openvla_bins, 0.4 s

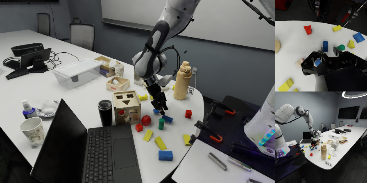R 150 109 844, 44 89 15, -47 36 -81, 50. Camera 609, 2 -84 -54

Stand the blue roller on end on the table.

128 129 129 134 134 128 148
